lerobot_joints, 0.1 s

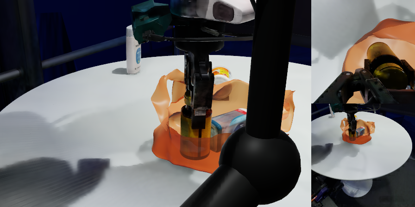R joints -3 7 2 -128 2 133 29, 535 -10 79, 0 0 -100, 51 86 0, 51. Camera 111 -525 385, 51 76 -39, 83 -56 0
{"j1.pos": -2.8, "j2.pos": 7.2, "j3.pos": 1.6, "j4.pos": -128.1, "j5.pos": 1.7, "j6.pos": 132.9, "j7.pos": 28.5, "grip.pos": 58}

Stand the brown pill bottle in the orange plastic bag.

{"j1.pos": -2.7, "j2.pos": 8.8, "j3.pos": 1.7, "j4.pos": -127.3, "j5.pos": 1.8, "j6.pos": 133.6, "j7.pos": 28.7, "grip.pos": 12}
